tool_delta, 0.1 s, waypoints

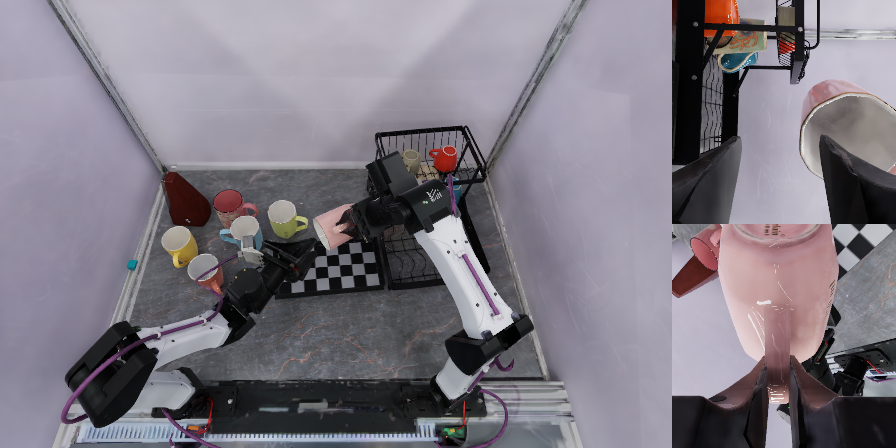R 19 655 406, -39 83 40, 42 55 -73, 14. L -62 762 408, 51 3 86, 1 -100 3, 58. Camera 981, 0 85 53, 100 0 0

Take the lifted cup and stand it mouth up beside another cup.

R500500500500501499486 L492525518492501498501
